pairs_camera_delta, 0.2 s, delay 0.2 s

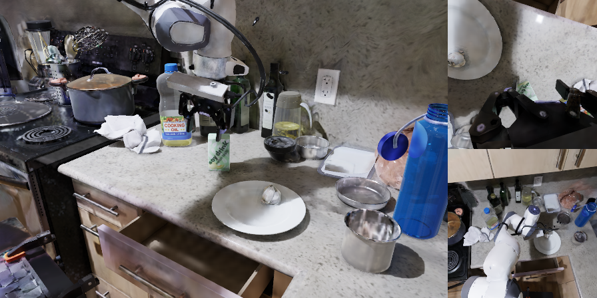R -52 -37 858, -11 85 52, -92 -29 28, 80. Camera 624, 0 -91 -42

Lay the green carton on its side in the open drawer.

position x=+29 y=-26 z=+33 rotation rx=-4.2 ry=-12.1 rz=-10.7 grip=+3
